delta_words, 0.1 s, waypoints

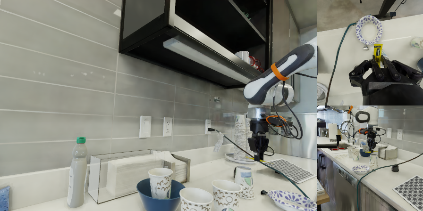R 447 153 717, 0 100 -4, -84 -2 -54, 27. Camera 316, 0 -7 100, 100 -6 0

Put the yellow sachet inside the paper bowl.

R right 42 down 24 near 42 tipaway 2 ccw 1 close 27
